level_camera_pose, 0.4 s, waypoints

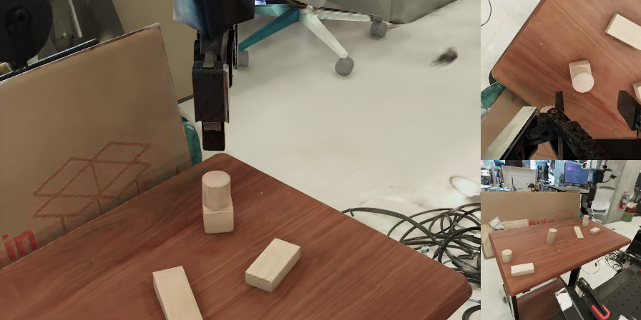R -23 390 678, 1 100 0, -6 0 -100, 59. Camera 508, 0 54 84, 100 0 0
R494597419501600500494500400059

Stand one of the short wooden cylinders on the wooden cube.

R494596419501600500493500400058
